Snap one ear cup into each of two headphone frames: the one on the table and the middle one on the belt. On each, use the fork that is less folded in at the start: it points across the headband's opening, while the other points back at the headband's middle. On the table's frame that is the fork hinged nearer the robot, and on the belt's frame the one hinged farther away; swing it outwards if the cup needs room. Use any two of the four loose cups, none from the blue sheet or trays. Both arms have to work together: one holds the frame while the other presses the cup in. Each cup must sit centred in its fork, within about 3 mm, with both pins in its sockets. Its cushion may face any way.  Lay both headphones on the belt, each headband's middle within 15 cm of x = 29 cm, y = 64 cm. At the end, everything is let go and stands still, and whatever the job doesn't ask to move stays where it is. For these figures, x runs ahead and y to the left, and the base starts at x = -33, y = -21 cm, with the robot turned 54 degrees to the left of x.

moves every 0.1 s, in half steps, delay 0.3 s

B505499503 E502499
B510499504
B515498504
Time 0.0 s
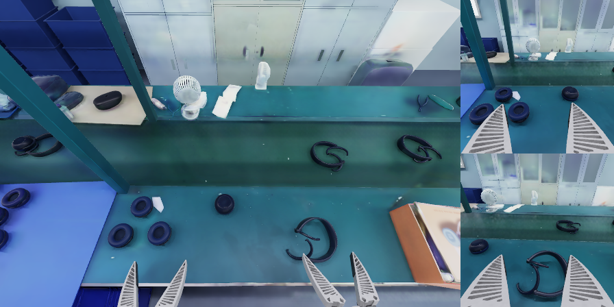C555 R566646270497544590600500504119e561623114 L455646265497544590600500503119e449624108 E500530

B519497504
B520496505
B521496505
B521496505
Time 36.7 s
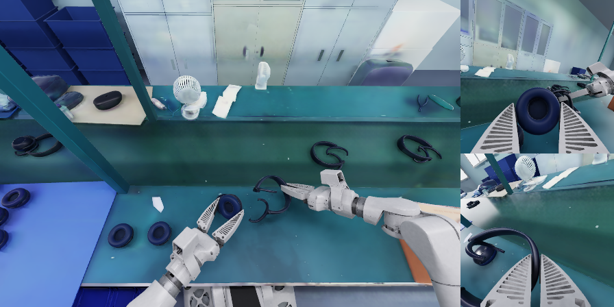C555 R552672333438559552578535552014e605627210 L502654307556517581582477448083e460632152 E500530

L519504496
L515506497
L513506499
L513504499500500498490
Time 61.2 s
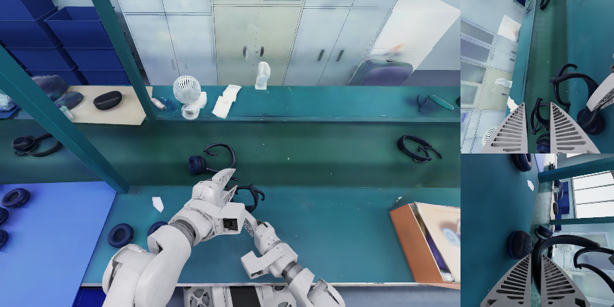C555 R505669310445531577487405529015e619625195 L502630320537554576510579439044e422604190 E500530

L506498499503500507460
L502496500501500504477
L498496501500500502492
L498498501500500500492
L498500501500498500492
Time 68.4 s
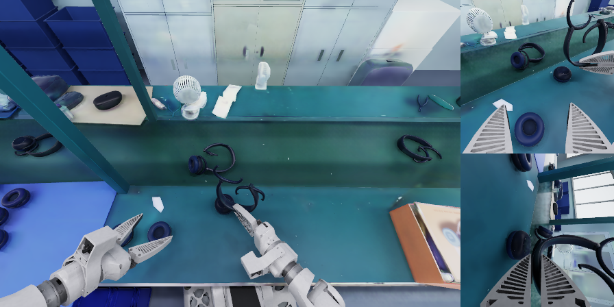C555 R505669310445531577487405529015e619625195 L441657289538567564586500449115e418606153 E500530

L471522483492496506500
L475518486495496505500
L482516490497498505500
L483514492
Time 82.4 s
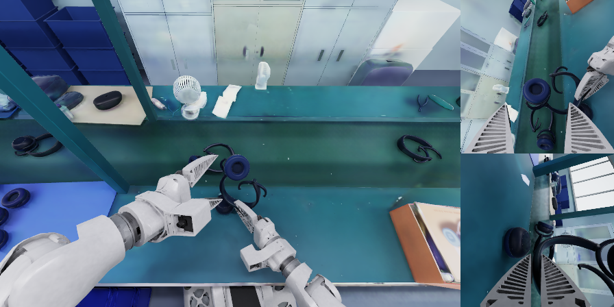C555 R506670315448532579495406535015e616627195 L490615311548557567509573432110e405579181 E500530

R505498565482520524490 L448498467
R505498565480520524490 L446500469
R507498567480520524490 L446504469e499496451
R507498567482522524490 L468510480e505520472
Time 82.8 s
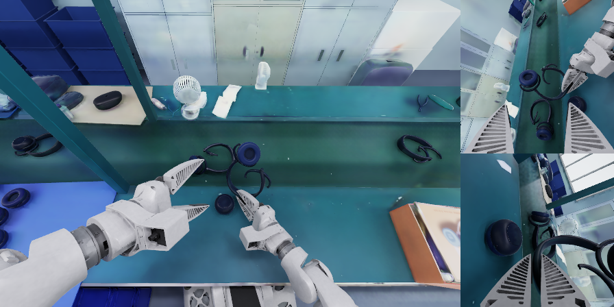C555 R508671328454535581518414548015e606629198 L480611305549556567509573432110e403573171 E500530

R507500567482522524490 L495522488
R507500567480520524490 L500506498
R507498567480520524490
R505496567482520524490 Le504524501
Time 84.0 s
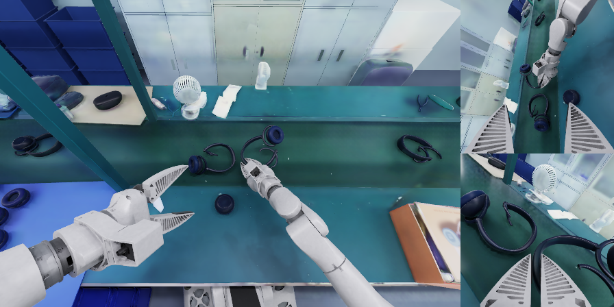C555 R515676367468552579576464554015e572624221 L474612301549557566508572431110e403576165 E500530

R499492564482518523490
R495490540490510514490
R494500525498504508490
R496520518499504506490
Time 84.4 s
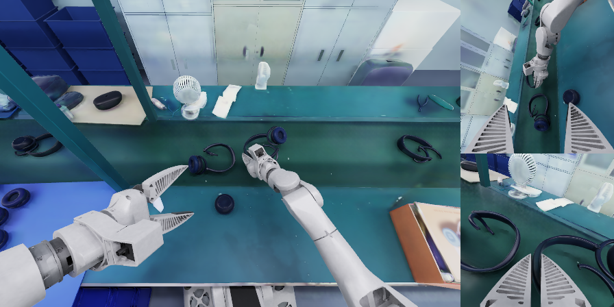C555 R517678378470558576586483547015e564617231 L474612301549557566508572431110e403577165 E500530

R501522515
R495512511
R498510508
R497508505
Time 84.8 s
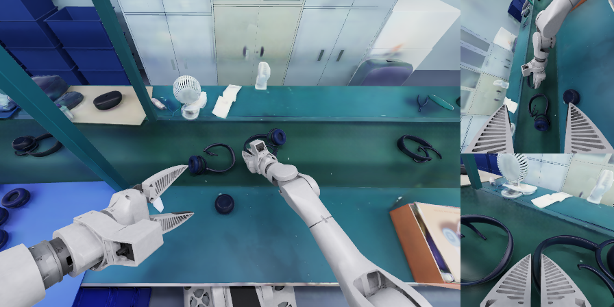C555 R517682383470559575589489544015e560610238 L474612301549557566508572431110e403577165 E500530

R499506506
R497504505
R497504503
R497504503
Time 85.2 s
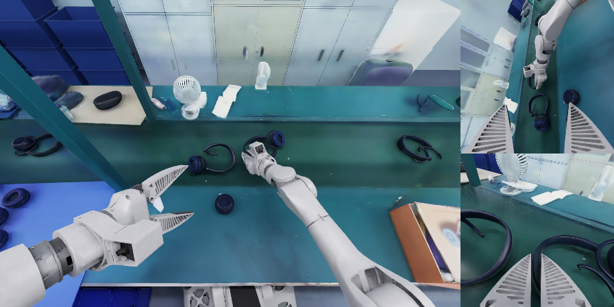C555 R517685383470559575589489544015e559609239 L474612301549557566508572431110e403577165 E500530

R499504504
R497498505
R497496505
R497496503
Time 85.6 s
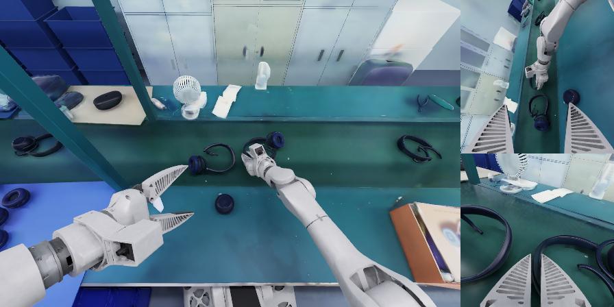C555 R517687383470559575589489544015e559608240 L474612301548557566508572431110e403577165 E500530

R500496502
R500496502
R498496501
R500496502
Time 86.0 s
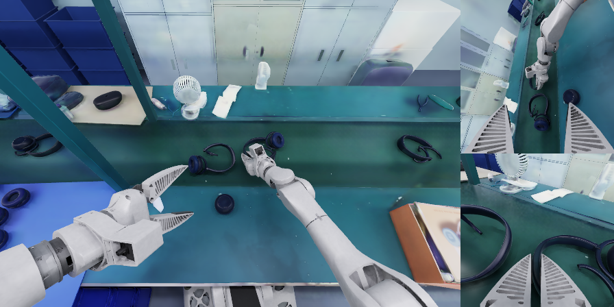C555 R517687383470559575589489544015e559607240 L474612301548557566508572431110e403577165 E500530

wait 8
R500500500498500500529
R500500500498500500529
R500502498500500500523
R499506496
R499506496
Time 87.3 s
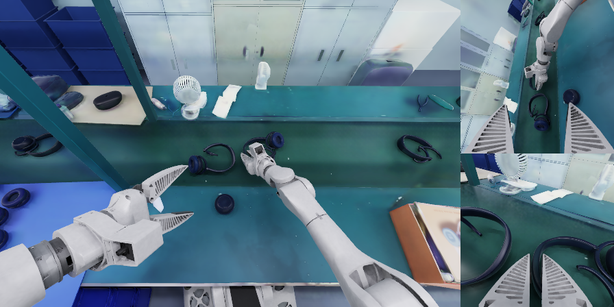C555 R517686384470559575589489544039e559607241 L474612301548557566508572431110e403577165 E500530

R501506496
R500504498
R500504498
hold
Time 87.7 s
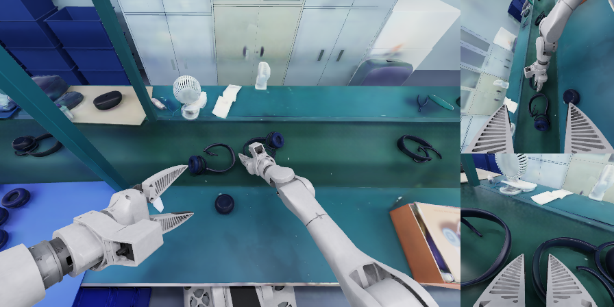C555 R517686384470559575589489544043e559606241 L474612301548557566508572431110e403577165 E500530

R502486492
R506472485
R513458472
R519448463
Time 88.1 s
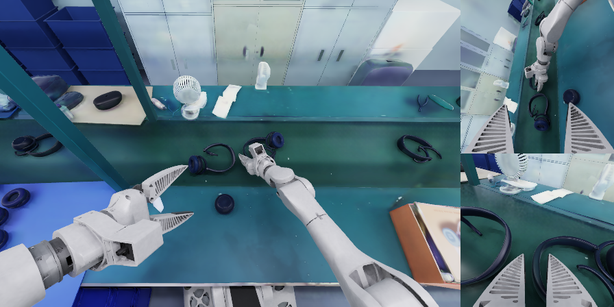C555 R517686384470559575589490544043e559607240 L474612301548557566508572431110e403577165 E500530

R531438448
R540436435
R546438429
R548440427
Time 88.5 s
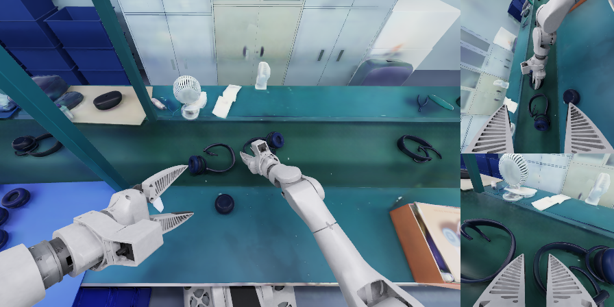C555 R518675378470558575589490544043e563615233 L474612301548557566508572431110e403577165 E500530

R533468454
R514496485
R505504497
R504502499
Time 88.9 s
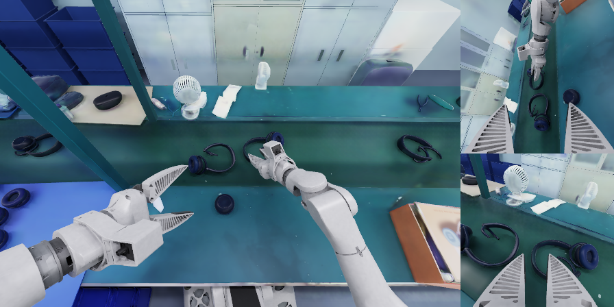C555 R526662365470558575589490544043e570623223 L474612301548557566508572431110e403577165 E500530

R504502499
R504502499
hold
hold
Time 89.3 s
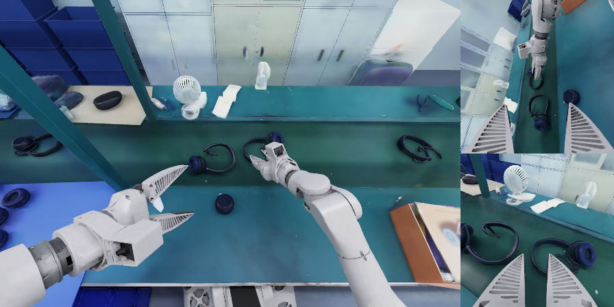C555 R527662364470559575589490544043e571624222 L474612301548557566508572431110e403577165 E500530

hold
hold
hold
hold
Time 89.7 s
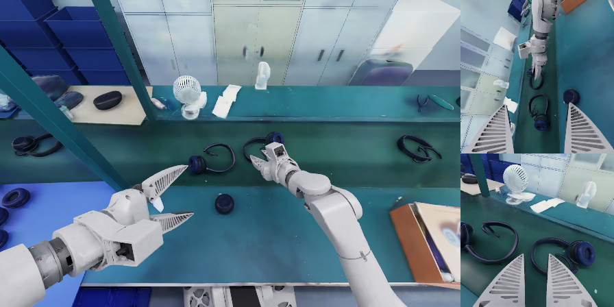C555 R527662364470559575589490544043e571624222 L474612301548557566508572431110e403577165 E500530

hold
hold
hold
hold
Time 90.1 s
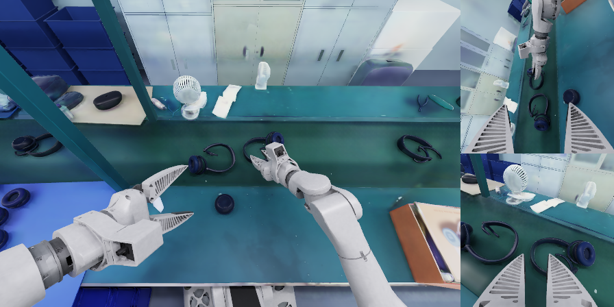C555 R527662364470559575589490544043e571624222 L474612301548557566508572431110e403577165 E500530

hold
hold
hold
hold
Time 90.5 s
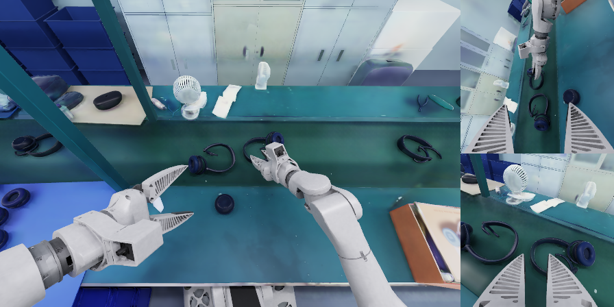C555 R527662364470559575589490544043e571624222 L474612301548557566508572431110e403577165 E500530

done
